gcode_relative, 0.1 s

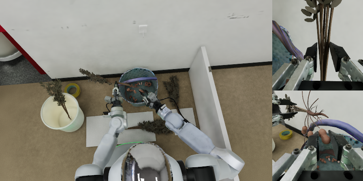R 509 -36 391, 80 56 -23, 57 -82 -1, 17. L 573 119 392, 98 -2 -21, 21 12 97, 22. Camera 22 17 1636, 37 -2 -93, -9 -100 -2

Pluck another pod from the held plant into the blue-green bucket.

T1 G91 G1 X0.5 Y-5.2 Z-1.0 A0.0 B0.0 C0.0 S0.0
T2 G91 G1 X0.0 Y0.0 Z-0.5 A0.0 B0.0 C0.0 S0.0
